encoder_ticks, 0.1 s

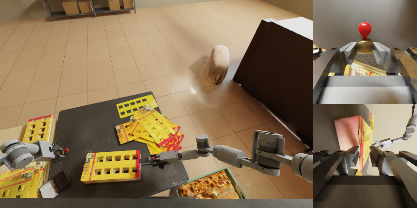R joints 133 -93 -155 -21 -22 -52 -39, 410 76 86, -5 96 -26, -2 26 97, 25. L joints 99 66 -73 -93 -14 59 23, 467 575 68, 31 3 -95, -83 -47 -29, 37. Torso joints 85. Base. Camera 106 -1 941, 66 0 -76, 0 -100 0
3565,994,282,1804,1797,1455,1600,25,3173,2804,1216,989,1889,2720,2308,37,85,0,0,2048

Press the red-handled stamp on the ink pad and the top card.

3565,994,282,1804,1797,1455,1600,26,3265,2829,1171,975,1937,2569,2308,0,85,0,0,2048
